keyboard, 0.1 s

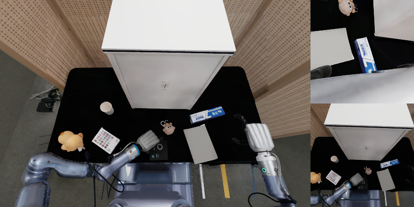R 369 611 125, -44 81 39, 4 -42 91, 96, tips -12 78 136, -17 158 142, -21 85 84, -35 80 71, -51 87 61. L -9 809 68, 18 97 -18, 71 0 71, 84, tips -17 86 131, -12 155 137, 6 84 83, 22 84 71, 39 90 64. Camera 891, 0 93 38, 100 0 0

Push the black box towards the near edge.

R> x1 L> d7 s3 x2
